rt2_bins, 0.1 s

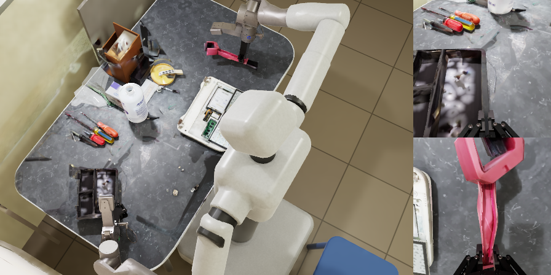R 309 -480 65, -3 10 -99, 19 -98 -10, 14. L 388 274 48, 48 -66 -58, -81 -58 0, 5. Camera -115 461 1649, 21 -33 -92, -84 -54 0

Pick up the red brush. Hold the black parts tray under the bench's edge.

0 128 137 131 134 124 133 255 117 127 128 128 128 127 255
